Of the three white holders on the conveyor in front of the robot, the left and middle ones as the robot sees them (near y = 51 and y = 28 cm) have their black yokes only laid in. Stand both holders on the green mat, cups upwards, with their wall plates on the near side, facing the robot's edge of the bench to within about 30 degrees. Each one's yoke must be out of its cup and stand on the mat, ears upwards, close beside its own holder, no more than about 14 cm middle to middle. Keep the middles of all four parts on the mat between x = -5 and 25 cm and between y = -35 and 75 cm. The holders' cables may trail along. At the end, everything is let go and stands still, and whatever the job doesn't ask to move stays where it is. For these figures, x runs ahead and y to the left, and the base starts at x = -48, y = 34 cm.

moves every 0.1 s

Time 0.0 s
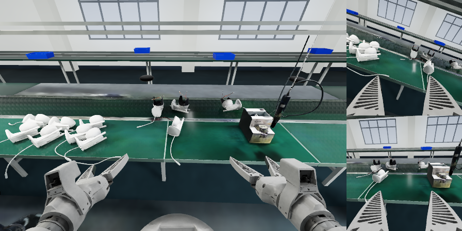C533 R566604336497534594600499504119e547566175 L440611336501535594595471509119e452567173 E500533

B505500502 E501499
B510501500
B515501500
B519501500
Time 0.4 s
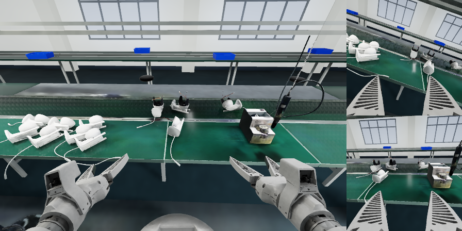C533 R566604337497534594600499504119e547566175 L440611336501535594595471509119e452567174 E500533

B520502499
B521502499
B521503499
B521503499
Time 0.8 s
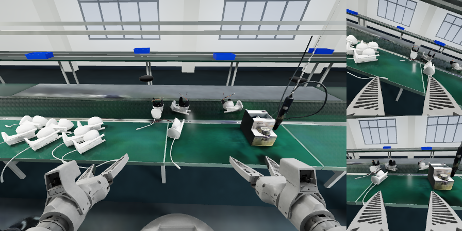C533 R570600338497534594600499504119e551562176 L444607338502535594595471509119e456564175 E500533

B522503499
B522503500
B522503500
B521504499
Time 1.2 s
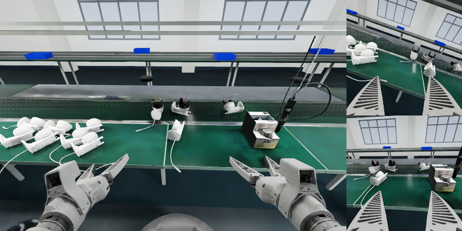C533 R572601337497534594600499504119e553563175 L446608336501535594595471509119e459564174 E500533

B521504499
B521504499
B521504499
B521504499
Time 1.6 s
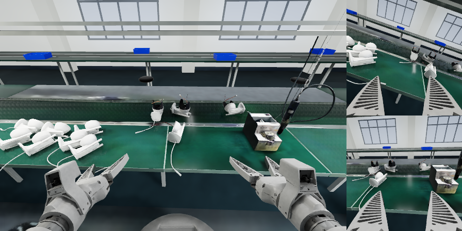C534 R569603336496534594600499505119e552565174 L444610334501535594595471510119e457566172 E500533

B522504499
B522504499
B522503499
B522503499
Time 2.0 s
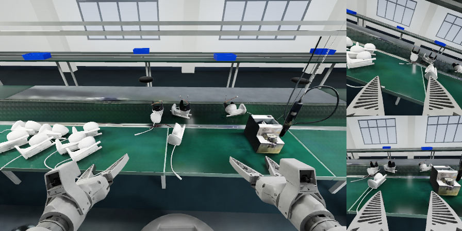C533 R570601334496534594600499505119e553563172 L445608333501535594595471510119e458564171 E500533

B521503499
B521504499
B521504499
B521504499
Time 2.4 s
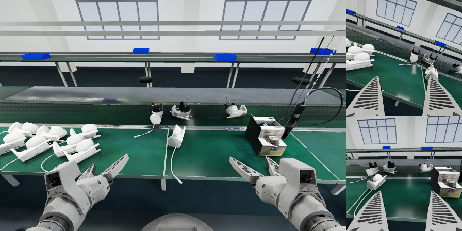C533 R569601334497534594600499504119e549563172 L443608334502535594595471509119e455564172 E500533

B521504499
B521504499
B521504499
B522504499
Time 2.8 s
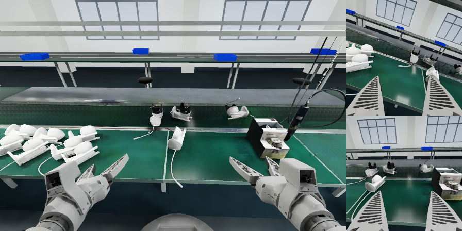C533 R569604336498534594600499502119e548566175 L443611338503535594595471508119e453567175 E500533

B522503499
B522503499
B522503499
B521504499
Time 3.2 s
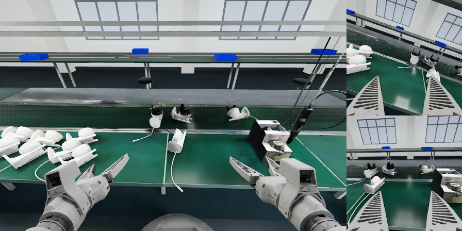C533 R569601336496534594600499504119e551564174 L444609335501535594595471510119e456565172 E500533

B521504499
B521504499
B521504499
B521504499
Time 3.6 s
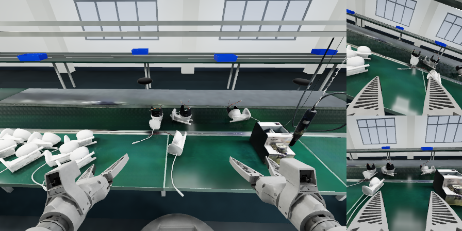C533 R569600338497534594600499504119e551562176 L444607337501535594595471509119e456563175 E500533

B521504499
B522503499
B522503499
B522503499
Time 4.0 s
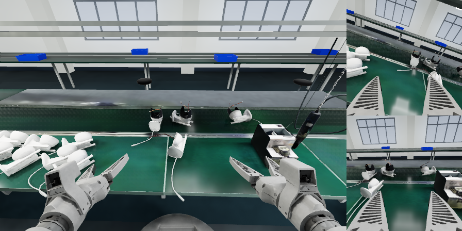C533 R572600339497534594600499504119e554562177 L446607338501535594595471510119e459564176 E500533

B522504499
B521504499
B521504499
B521504498
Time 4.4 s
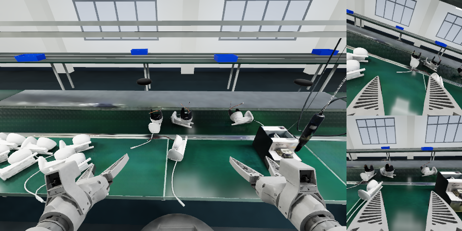C534 R575598338496534594600499505119e557560176 L449605337501535594595471510119e463561174 E500533

B521504499
B521504499
B521503499
B521503499
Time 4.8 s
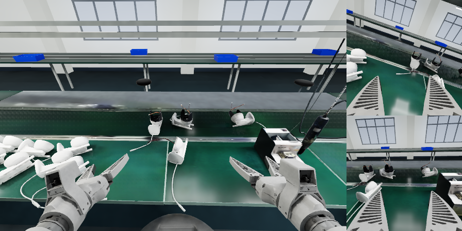C533 R571600335497534594600499504119e552563173 L445608335502535594595471509119e457564172 E500533

B522503499
B522504499
B522504498
B522504498
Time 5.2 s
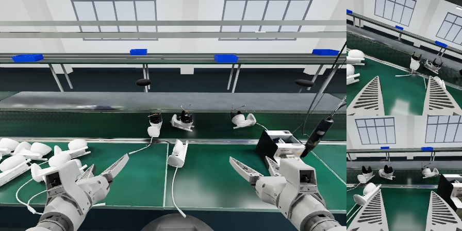C533 R569599335497534594600499503119e549561174 L444606336502535594595471509119e455562173 E500533

B521504499
B521504499
B521504499
B521504499
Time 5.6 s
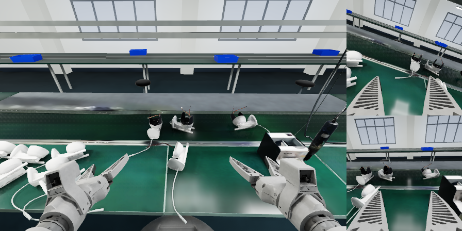C532 R570598338496534594600499504119e552560176 L445605337501535594595471510119e457561175 E500533

B521503499
B521503499
B521503499
B522504499
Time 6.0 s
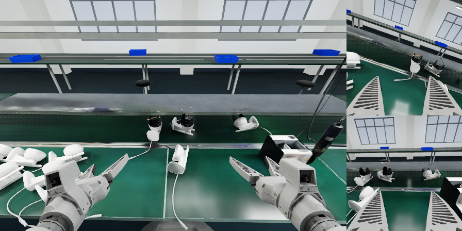C533 R566602333496534594600499504119e548564171 L440609332501535594595471510119e453565170 E500533

B522504499
B522504499
B522504499
B521504499
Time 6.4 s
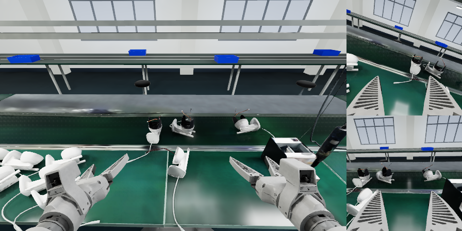C533 R572599336497534594600499503119e552561174 L446606337502535594595471509119e457562174 E500533

B521504499
B521503499
B521503499
B521503499
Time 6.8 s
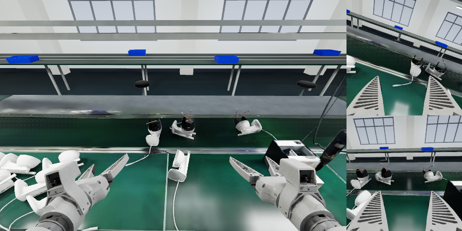C533 R567603336498534594600499503119e547565174 L442610337503535594595471508119e452566174 E500533

B521504499
B521504499
B522504499
B522504499
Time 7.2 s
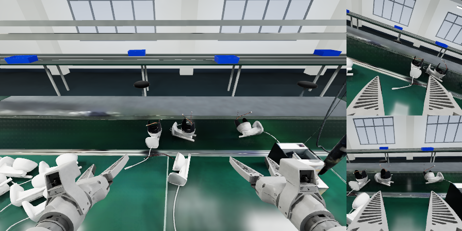C533 R569603335497534594600499504119e550565173 L443610335502535594595471509119e455566173 E500533

B522504499
B522504499
B521504499
B521503499
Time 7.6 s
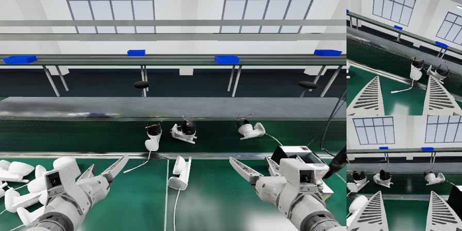C533 R570603335496534594600499504119e552565173 L444610334501535594595471510119e457566172 E500533

B521503499
B521503499
B521504498
B521504499
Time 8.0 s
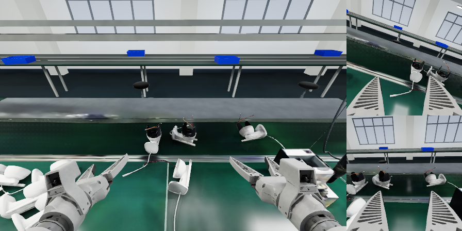C533 R567598338496534594600499504119e549561176 L441606337501535594595471510119e455562175 E500533

B521504499
B521504499
B517503499
B512503499
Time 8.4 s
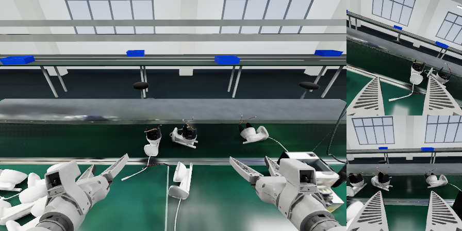C533 R569603336497534594600499503119e549565174 L443611336502535594595471509119e454567174 E500533

B507502499
hold
hold
hold
hold
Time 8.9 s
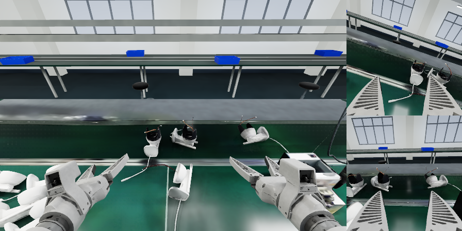C533 R569603336497534594600499503119e550566174 L443611336502535594595471509119e454568174 E500533

R500501503499499500500 L501502505499502502460
R499502507499498499500 L501504510498504503460
R497504516498496498500 L502505520496509506460e459537525
R496506522496494498500 L506507528495514509473e444550542
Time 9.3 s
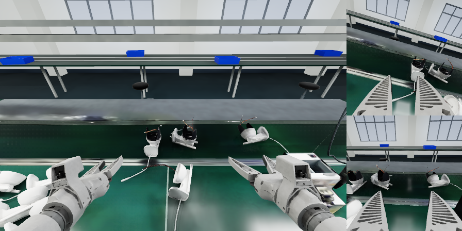C533 R569606339495538592600497507119e553574179 L443614340508541591597478502056e444577182 E500533

R495505527496492498500 L511506536494518512483
R494504530496492498500 L512506539493520513500
R493505532495492497500 L511503536494519513500
R492505534495491496500 L509501532494518512500
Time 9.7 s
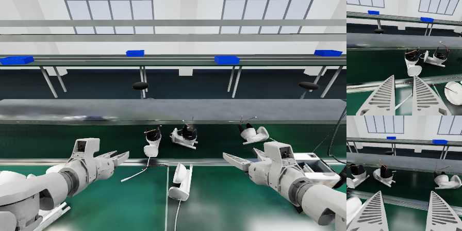C533 R567610351486546588598494519119e564593199 L447619352523553582597493478046e420593209 E500533

R490505537494489496500 L507501524495514510500e441495561
R490506539493489496500 L503499519497511509500e439476544
R492503537494490495500 L501503518495512511500
R490502533495490496500e538505566 L502503522494515512500
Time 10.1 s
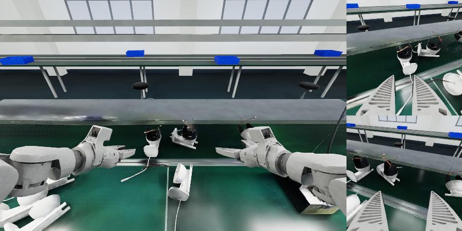C533 R562613365476555580594492534119e579604228 L451621359531563571591501459046e397584232 E500533

R492502526496492497500e533498549 L502502525493518515500
R498501521497495496500 L504501527492520517500
R495502519496495497500 L500497528493519517500e469422575
R494504521495494496500 L498491529495517515500
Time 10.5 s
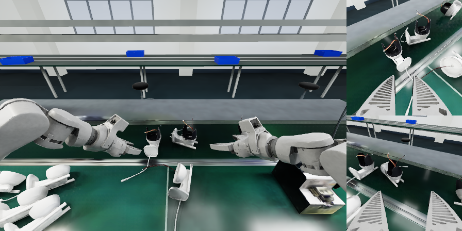C533 R557615373470561573590492543119e593600245 L456626364535579550574510433046e382559260 E500533

R495505528494492494500 L499488528497514512500
R492504533494490494500 L499483529498512510500e502451548
R493499536494490495500 L503483525498512509500e507458545
R489496535494490496500 L502479529499512509500
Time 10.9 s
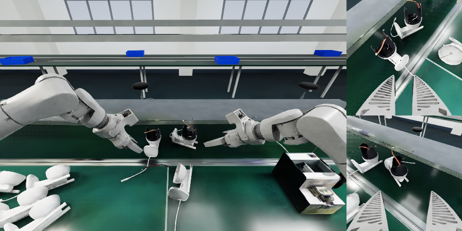C533 R550620383464571560581492558119e604590267 L456627369531588536557513419046e383541281 E500533

R489495534495491496500e517461554 L507480526499513508500
R489493534496492496500e514459551 L511483523498513508500
R493488536497493496500 L514485523496515509500
R489486534497492497500 L517485523495517510500
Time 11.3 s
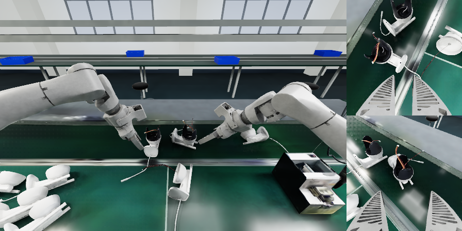C533 R544624392461579547572495569119e607576286 L458627374524595521537511408046e392530298 E500533

R486487534497492497500 L520482527495520512500
R484487533497492497500 L522483527493523514500
R481486532497492498500e486464541 L525483527493524514500e569453545
R479486530497492498500e482464539 L526485525493524514500e576460537
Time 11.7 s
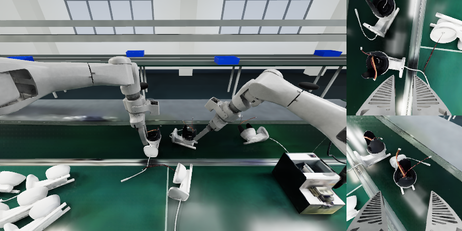C533 R537625401460585534563498578119e603565301 L463625382507600503506502400046e413516316 E500533

R484482527499495499500 L521485521495518510500
R487485521500496499500 L517490514497512507500
R492494510 L508497505499506503500
R495494506 L505499501e508493501
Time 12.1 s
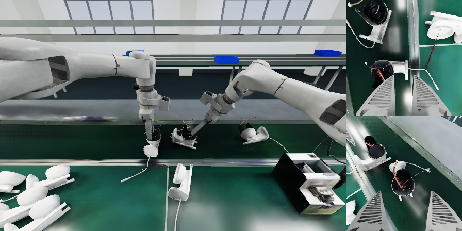C533 R532622405461586531560498580119e596559306 L467623384499600498492498400046e427511320 E500533

R498497502 Le504494500
R498499501 L502497501
L502499500
hold
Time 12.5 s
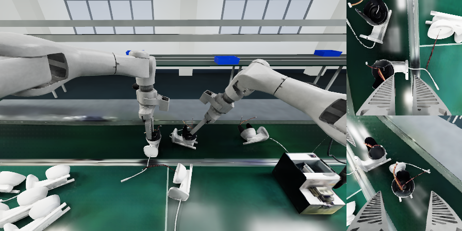C533 R532622405460586531559498580119e596559307 L467622385499600499491499400046e428510320 E500533

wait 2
R496506502 L500506497
R492511503 L500511495499499501500
R486522506501499501500 L498523492e505503502
R481532509 L498532492e505506503
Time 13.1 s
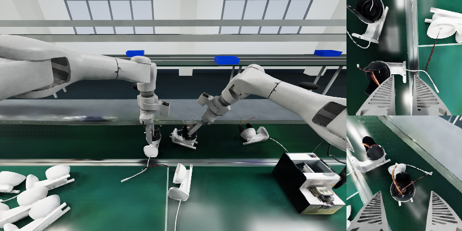C533 R528628408460586532559498581119e593561307 L467629383499600498492498400046e429512320 E500533

R480537510 L498533498
R480537510 L499536498
R483532509 L498535497
R485528507 L498529498
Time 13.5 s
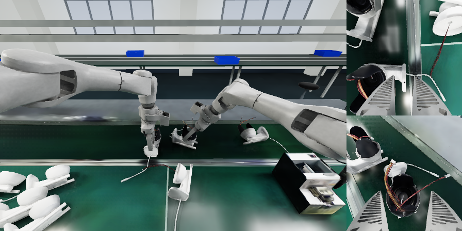C533 R522641412459586532559498581119e584566309 L467642382499600498492498400046e430517322 E500533

R490518505 L498518499e507505502
R494510502 L498511500e507499501
R498504501 L500501503
R499503499 L500499502
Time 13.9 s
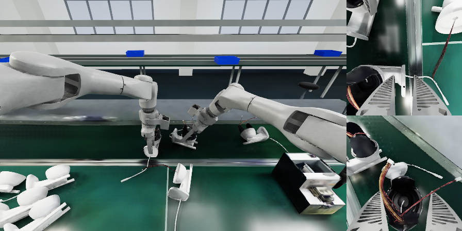C533 R519644413459585532559498581119e581567309 L466646382499600498492498400046e432519322 E500533

R500502499
hold
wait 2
R500501500500500500460 L499500500500500500460
R500501500500500500460 L499500500500500500460
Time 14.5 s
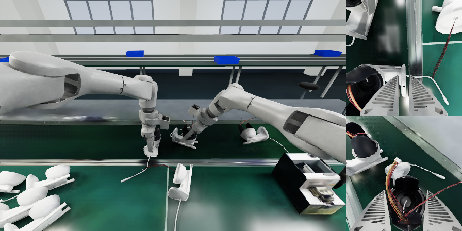C533 R519645413459585532558498581100e581567309 L466646382498600498492498400018e432518322 E500533

R502501500500500499477 L500500500500500500476
R502501500500500499477 L500500500500500500490
R502501500500500499477 L500500500500500500491
L500500500500500500491
R502497500 L500496500
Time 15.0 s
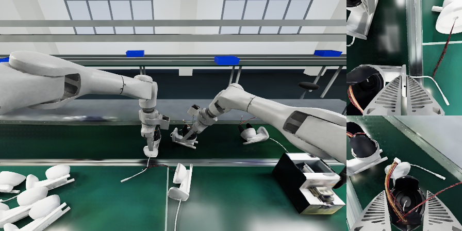C533 R519645413459585532558498581099e581567309 L466646382498600498492498400011e432518322 E500533

R502493500 L500492500
R501482500 L500481500
R500471501 L499473500
R498470501 L499474502
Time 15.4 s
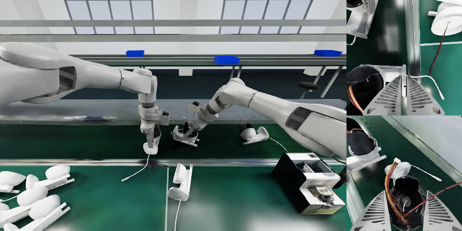C533 R520639413460586532558497581099e582565310 L466639382499600498491498400011e431514321 E500533

R498476501 L499479502
R498486500 L499489500e503487498
R498492499 L499496500e504492499
R497495498 L501496503
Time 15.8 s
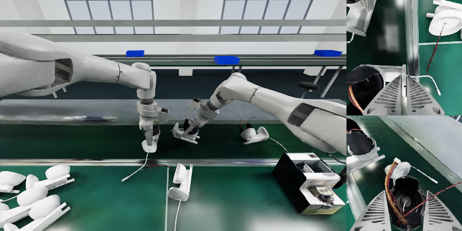C533 R520635413460586532558497581099e583563311 L465635381498600497492497400011e432510321 E500533

R497496499 L503498503
R497497499 L502499502
R497496499 L502499501
R498497500
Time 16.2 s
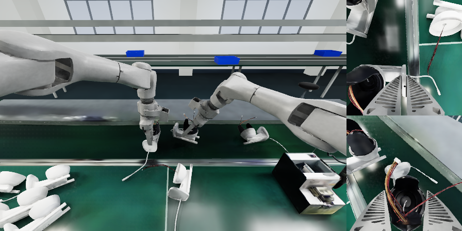C533 R520634413460586532559497581099e583563311 L466635382498600498492497400011e432510321 E500533

R499498500
hold
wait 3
R507499494500496501490 L499500496
R513499487500491501490 L498500492
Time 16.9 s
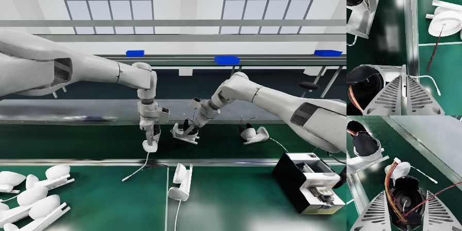C533 R520634411457586529555499584099e586562310 L466635381498600498491498400011e430510320 E500533

R530498478501482499490 L497499482
R540495470501474499490 L496498473
R547492468501472500490 L495498468
R547492467502471500490 L494498467
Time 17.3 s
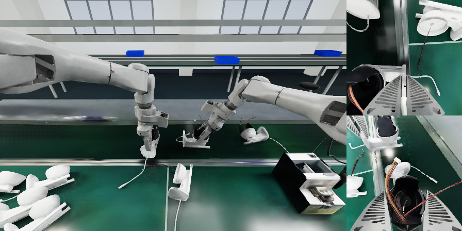C533 R533633396450586511521500598099e599558305 L465635370498600498491498400011e423507318 E500533

R544495465502472500490 L494498465500501500491
R540496465501472500490 L494498464
R535498467501475500490 L493499464
R530499470501477500490 L493499464
